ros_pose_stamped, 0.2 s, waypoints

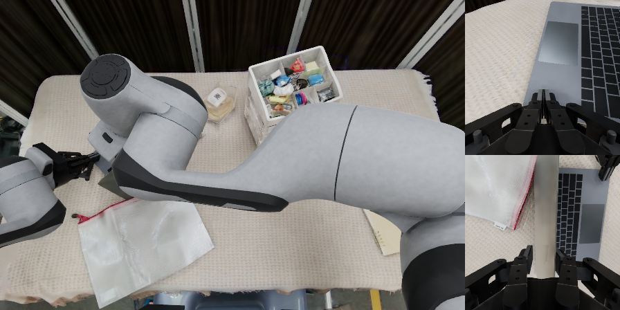R 505 212 201, 9 9 -99, 66 74 13, 26. L 522 443 33, 61 -38 -70, -53 -85 0, 1. Camera 260 8 831, 34 1 -94, 3 -100 0
right_pose: {position: {x: 0.5052, y: 0.2125, z: 0.2013}, orientation: {x: 0.353, y: 0.933, z: 0.059, w: 0.028}}
right_gripper: {position: 0.0257}
left_pose: {position: {x: 0.5218, y: 0.4433, z: 0.0328}, orientation: {x: 0.886, y: -0.252, z: 0.375, w: 0.108}}
left_gripper: {position: 0.0013}

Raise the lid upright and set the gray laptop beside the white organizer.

right_pose: {position: {x: 0.4953, y: 0.2004, z: 0.1976}, orientation: {x: 0.354, y: 0.934, z: 0.056, w: 0.021}}
right_gripper: {position: 0.0232}
left_pose: {position: {x: 0.5219, y: 0.4442, z: 0.0250}, orientation: {x: 0.888, y: -0.251, z: 0.371, w: 0.106}}
left_gripper: {position: 0.0001}
